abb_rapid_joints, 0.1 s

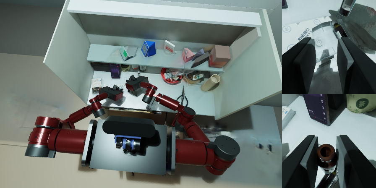R joints 148 -109 12 48 41 -35 -143, 494 86 87, 42 66 -63, 65 -70 -29, 17. L joints -90 -83 152 -118 17 69 -48, 420 152 65, 58 -44 -69, -36 -89 26, 22. Camera -30 -34 1184, 36 2 -93, 9 -100 2
T_ROB_R: MoveAbsJ [147.9,-109.4,11.7,47.9,41.2,-35.1,-143.1], vmax, fine, tool0;
T_ROB_R: g_MoveTo 17.4;
T_ROB_L: MoveAbsJ [-89.7,-82.7,152.2,-118.0,16.8,69.2,-47.6], vmax, fine, tool0;
T_ROB_L: g_MoveTo 22.1;

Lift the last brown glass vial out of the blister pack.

T_ROB_R: MoveAbsJ [147.4,-108.1,11.6,48.8,38.3,-34.9,-142.4], vmax, fine, tool0;
T_ROB_R: g_MoveTo 12.2;
T_ROB_L: MoveAbsJ [-91.3,-87.6,151.7,-115.9,16.3,75.0,-48.1], vmax, fine, tool0;
T_ROB_L: g_MoveTo 21.5;
